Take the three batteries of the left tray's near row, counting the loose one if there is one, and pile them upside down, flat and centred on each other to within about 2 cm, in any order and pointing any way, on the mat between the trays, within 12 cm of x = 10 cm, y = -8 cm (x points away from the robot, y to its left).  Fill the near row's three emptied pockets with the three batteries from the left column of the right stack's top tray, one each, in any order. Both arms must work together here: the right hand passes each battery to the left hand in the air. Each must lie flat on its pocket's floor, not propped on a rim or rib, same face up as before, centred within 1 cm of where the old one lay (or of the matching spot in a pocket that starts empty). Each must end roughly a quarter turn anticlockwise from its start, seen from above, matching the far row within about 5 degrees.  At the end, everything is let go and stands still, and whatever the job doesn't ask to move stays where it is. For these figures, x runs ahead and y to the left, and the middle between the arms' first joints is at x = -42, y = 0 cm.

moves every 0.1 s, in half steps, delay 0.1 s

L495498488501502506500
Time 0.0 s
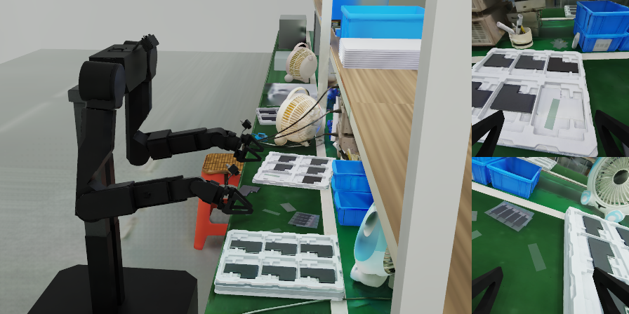C520 R509680631592538489501470405099e389674624 L521678746593536489487501401099e403677771

R504496500 L492496475503504510500
R504496500 L483486451506506518500
L475478426504510524500
L487466433499510512500
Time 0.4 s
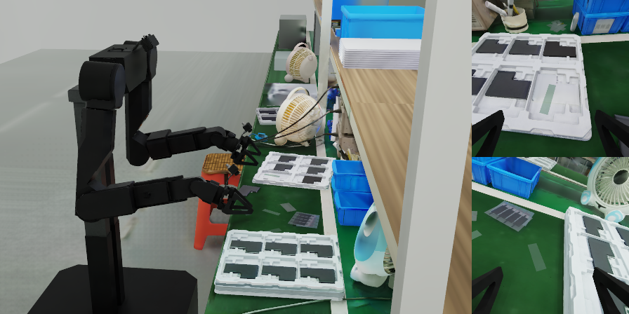C520 R509680631592538489501470405099e389674624 L516682740584553487484502401099e404677769

L490462439503508510500
L480474438506508522500
L483470429500510516500
L487464427501510514500
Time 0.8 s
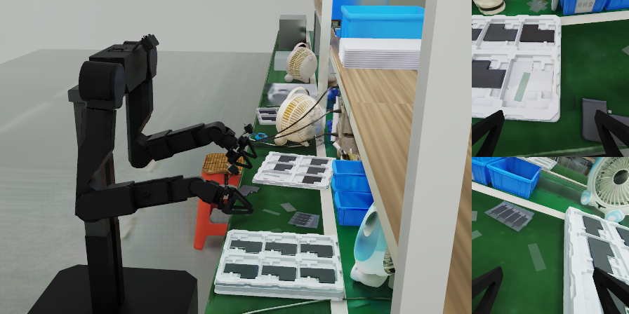C520 R509680631592538489501470405099e389674624 L512679729575564484478502402099e409678764

L479476434506510523500e550500475
L486474437502510516500e547498483
L490480439504512516500
L480498442507510529500
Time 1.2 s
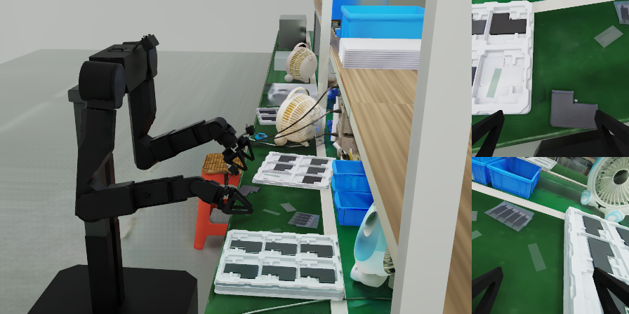C520 R509680631592538489501470405099e389674624 L507679719561578484472502404099e416678758

L493494452502506516500
L500508460501506510500e534496497
L492532477506506518500e527496511
L496528482507508513500
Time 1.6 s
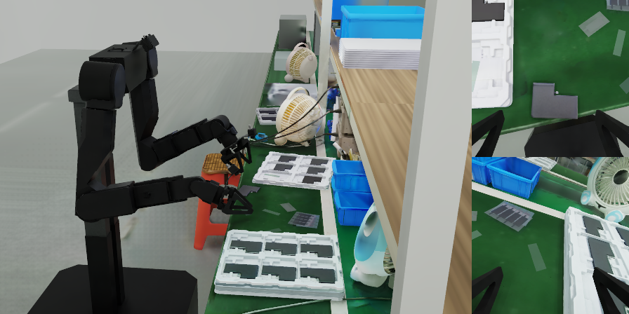C520 R509680631592538489501470405099e389674624 L505680711549585482468499405099e420678754

L504524496505502506500
L504526498
L502530498e506498523
L498528498e509496527
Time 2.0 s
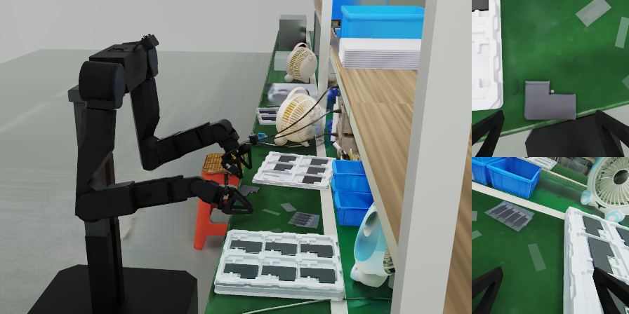C520 R509680631592538489501470405099e389674624 L505684709548586482468498405099e422678756

L498526504504504502500
L498522504
L500520502
L498522504
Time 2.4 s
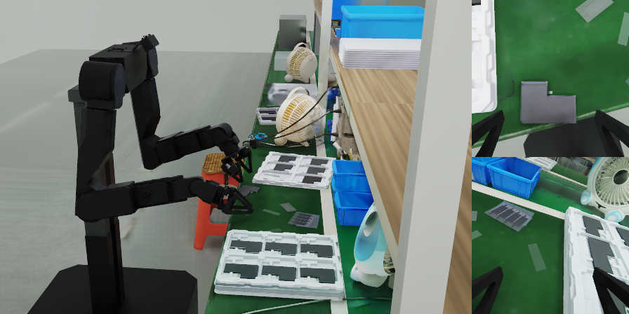C520 R509680631592538489501470405099e389674624 L506687709548586481467498406099e422678758

L496524504
L495520507e504498520
L494516505e506498520
L497510506
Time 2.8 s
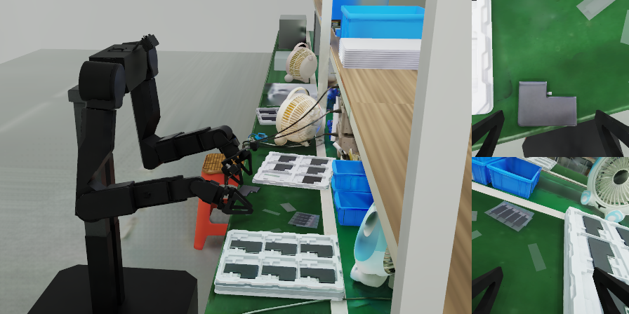C520 R509680631592538489501470405099e389674624 L505689710547586482467498406099e422677759

L500506502
L500504502
L500506502
L500506502
hold
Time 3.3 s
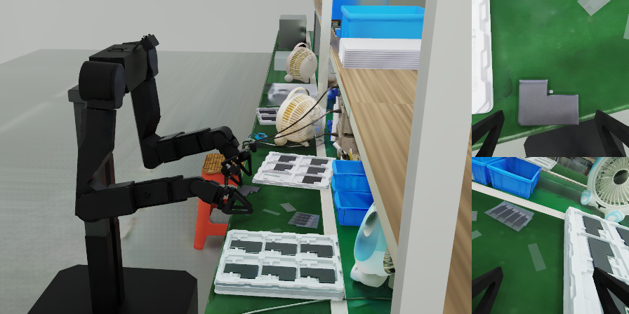C520 R509680631592538489501470405099e389674624 L505690710547587482466499406099e423677761

hold
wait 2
L500506502
L498514500
L496524502
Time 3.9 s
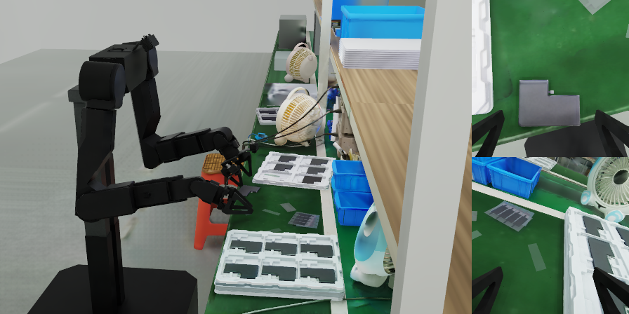C520 R509680631592538489501470405099e389674624 L506690710548586482466499406099e422677761

L492530501
L488532501
L490526499
L494520499e501498512
